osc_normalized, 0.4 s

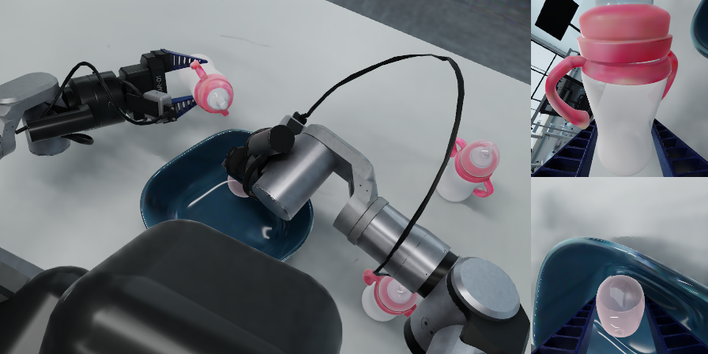R 358 105 61, 17 37 -91, -6 -92 -38, 59. L 482 250 108, 70 -65 -30, -60 -32 -73, 60. Camera 90 -62 1037, 28 14 -95, 44 -90 0

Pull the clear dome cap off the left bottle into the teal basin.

[0.000, 0.013, -0.059, -0.037, 0.028, -0.011, 0.64, 0.000, 0.000, 0.000, 0.000, 0.000, 0.000, 0.62]
